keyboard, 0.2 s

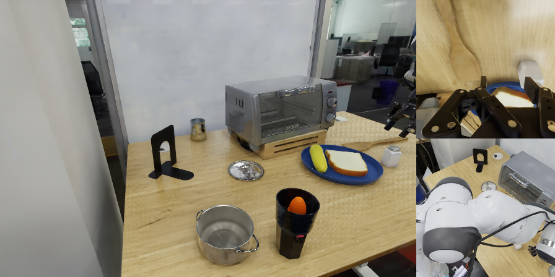R 652 323 721, -46 89 -3, 12 3 -99, 59. Camera 417, -1 42 91, 100 3 0

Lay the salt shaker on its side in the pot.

> a4 s14 k1 e1 j4 x1
